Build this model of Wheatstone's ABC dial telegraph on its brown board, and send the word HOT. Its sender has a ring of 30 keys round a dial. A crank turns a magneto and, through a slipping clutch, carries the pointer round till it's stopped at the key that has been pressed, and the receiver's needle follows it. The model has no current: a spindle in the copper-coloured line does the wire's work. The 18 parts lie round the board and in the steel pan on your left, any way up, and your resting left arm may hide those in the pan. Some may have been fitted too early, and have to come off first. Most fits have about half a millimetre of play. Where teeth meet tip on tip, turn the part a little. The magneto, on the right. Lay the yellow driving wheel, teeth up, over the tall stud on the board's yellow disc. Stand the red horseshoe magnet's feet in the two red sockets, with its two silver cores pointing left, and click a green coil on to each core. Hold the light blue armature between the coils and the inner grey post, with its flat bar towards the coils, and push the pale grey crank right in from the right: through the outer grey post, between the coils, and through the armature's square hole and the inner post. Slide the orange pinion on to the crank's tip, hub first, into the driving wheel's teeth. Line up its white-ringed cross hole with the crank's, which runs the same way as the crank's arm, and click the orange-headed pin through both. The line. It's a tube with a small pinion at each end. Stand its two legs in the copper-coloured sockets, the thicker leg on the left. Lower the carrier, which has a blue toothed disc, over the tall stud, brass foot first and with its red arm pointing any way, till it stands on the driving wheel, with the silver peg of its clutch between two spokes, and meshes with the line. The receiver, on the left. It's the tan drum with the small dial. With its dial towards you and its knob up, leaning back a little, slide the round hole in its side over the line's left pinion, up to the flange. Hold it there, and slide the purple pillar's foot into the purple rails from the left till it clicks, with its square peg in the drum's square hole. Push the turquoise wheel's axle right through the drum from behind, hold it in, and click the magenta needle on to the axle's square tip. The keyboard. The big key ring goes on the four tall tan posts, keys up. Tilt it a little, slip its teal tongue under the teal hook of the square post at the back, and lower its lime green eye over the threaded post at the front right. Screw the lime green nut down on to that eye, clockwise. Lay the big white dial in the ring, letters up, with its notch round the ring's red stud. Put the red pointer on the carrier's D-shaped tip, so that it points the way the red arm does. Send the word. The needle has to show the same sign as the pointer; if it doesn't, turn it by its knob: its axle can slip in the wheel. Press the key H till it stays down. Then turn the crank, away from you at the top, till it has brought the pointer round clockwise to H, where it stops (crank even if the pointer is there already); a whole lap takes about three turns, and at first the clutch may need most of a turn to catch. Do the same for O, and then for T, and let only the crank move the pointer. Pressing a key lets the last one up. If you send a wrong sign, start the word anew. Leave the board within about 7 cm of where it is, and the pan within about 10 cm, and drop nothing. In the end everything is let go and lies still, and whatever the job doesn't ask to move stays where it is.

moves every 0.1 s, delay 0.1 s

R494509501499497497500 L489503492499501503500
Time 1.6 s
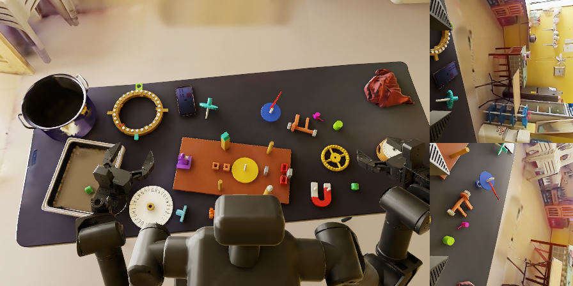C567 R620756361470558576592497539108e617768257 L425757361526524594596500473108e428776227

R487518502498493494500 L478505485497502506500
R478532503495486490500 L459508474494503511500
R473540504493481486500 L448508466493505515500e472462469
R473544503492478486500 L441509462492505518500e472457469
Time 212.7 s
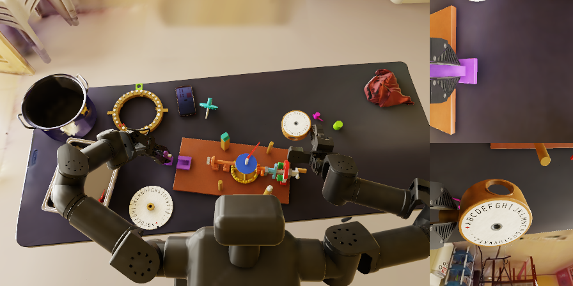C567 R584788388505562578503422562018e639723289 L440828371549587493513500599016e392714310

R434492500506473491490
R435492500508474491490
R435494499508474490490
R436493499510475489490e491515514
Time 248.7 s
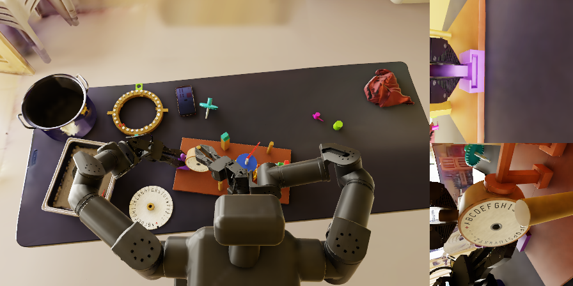C567 R473799372440543568421482442018e595740328 L460828368582557490512500599016e396731312

L506498499
L505498499
R503502502500501500490 L502499499
R505505504500501499490 L499501500500500500490
R505504503500501499516 L500501500500500501514
R505504503500501499516 L500500500500500501511
R505504503500502499513 L501500499500500500508
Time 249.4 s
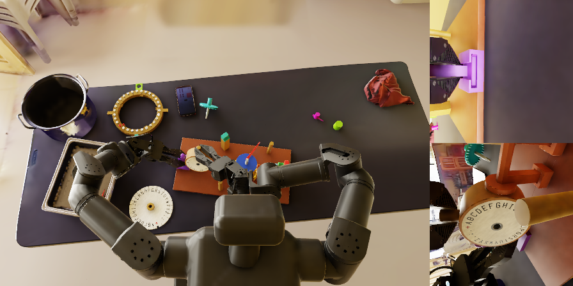C567 R473799372440543567421482441023e595740328 L459829368581557490511500599020e396731312

R506504504500502499506 L502498500
R506505503 L502498500
R506505503 L502498500
R506504503 L501499500
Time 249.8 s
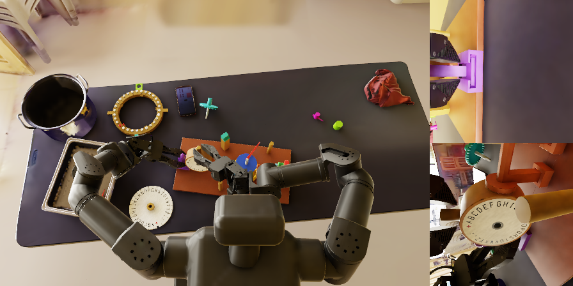C567 R473799372440543568421482442032e595740328 L459829368581558491511500599025e396731312

R504503502 L501499500
R509498493 L496497500501500505500
R515492485 L490495501501500510500
R521487484499501502500 L487486505502500513500
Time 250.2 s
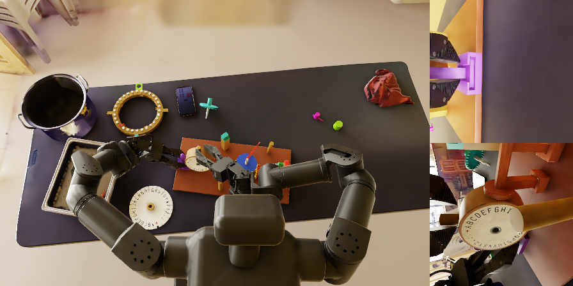C567 R476799370441544568420482443032e598740327 L458829367578562490511501599025e395728311

R525484489498503504500 L487482504503500515500
R540485505493511513519 L486472508502497512500
R552485519489517521519 L484466510501494510500
R554494521486518520515 L483471518495483500525
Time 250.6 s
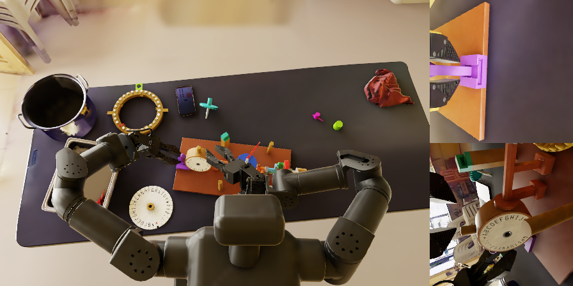C567 R489793370443541571418467453041e609739320 L451821369565576494507502600025e390717308

R546497518486517519506 L486476525489473489525
R540498516486516519500e522507471 L485488525487472490519
R539500515486516519500e519506473 L491492522487474493507e499505499
R539500516486517520500 L498493521485475494500
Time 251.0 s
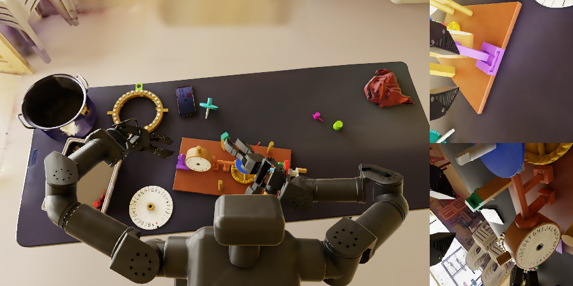C567 R508792378449542576424437484051e621740309 L446813378573568507473519594049e388714304

R538501515487517519500 L500493521485476494500
R537502515487517519500 L502495521485477495500
R536502514487516519500 L502496520484476495500
R536502515488517519500 L503497519484477495500
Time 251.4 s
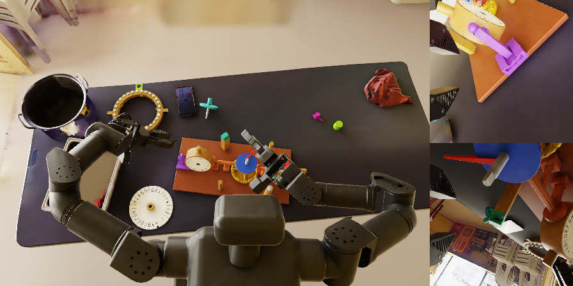C567 R523793385456545578445418516051e627741301 L446810387575564519445543571049e390715308

R536502515489518519500 L504497519484477495500
R535504514489517519500 L505498519484476495500
R535504515489517519500 L505498518484477494500
R537504516490518519500e505503485 L506499517484477493500e508511508
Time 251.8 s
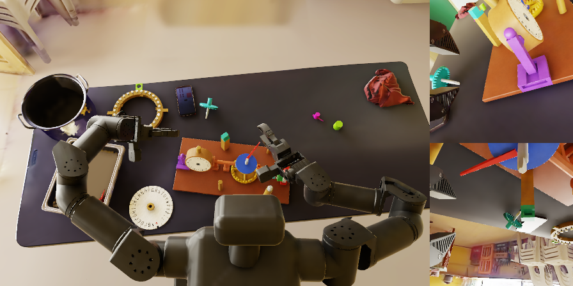C567 R538796391463549579477413543051e630740296 L449808394572563530431563536049e394715313

R538505517491519519500e504505486 L506500518484476493500e507513506
R538509515490519519500 L508500517484477492500
R537508515491519519500 L508501516485477492500
R538508517492519519500 L507502515485476492500
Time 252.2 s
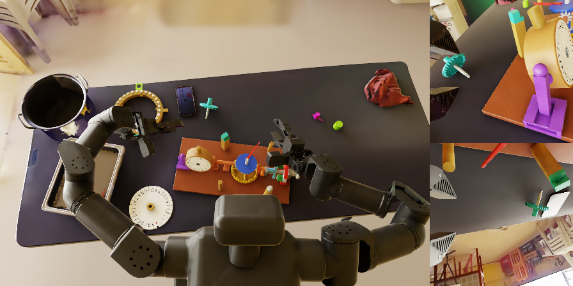C567 R552799398471552580515420558051e632741291 L453807402568562540434575494049e397719315

R539509517492519519500 L507502514485477491500
R541510517492520519500 L509502514486477491500
R541511516492520519500 L510503514486477490500
R540513516493520519500e496513493 L512503511486477489500e495513492
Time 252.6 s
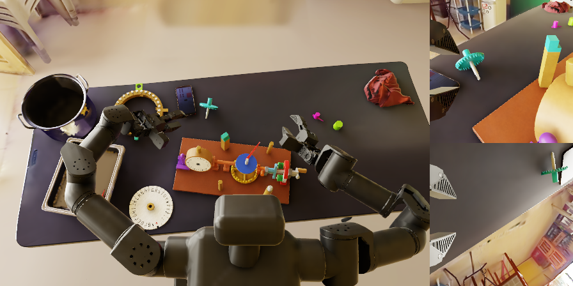C567 R568804404478556580552438558051e632742288 L456807409561562550455578457049e396723315

R540514517493520519500e494516494 L511504512487476489500e495513492
R541518516493520519500 L514502512488476487500
R543518517493520519500 L515502511488477488500
R544521517492520519500 L515503510489477488500
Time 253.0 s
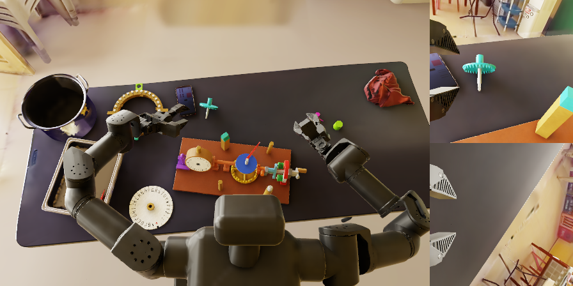C567 R584811411485561578581463545051e630747287 L460808416552562559490573432049e395727313

R546523517492520519500 L516503511490477487500
R543523516493518518500 L517504511490478486500
R540522516493515516500e484516512 L517504512491477486500
R528516513495510511500e486512512 L517504512492476486500e510518505
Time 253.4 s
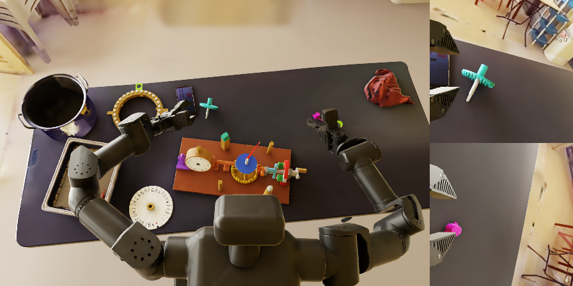C567 R602822417488568573597491524051e626752289 L465809422542562567530560426049e398730314

R519510509497507507500 L518504511492477485500e512520505
R507503505499503504500 L518505511493476484500
R502499503 L517506513494476485500
R498498502 L518508512495476485500
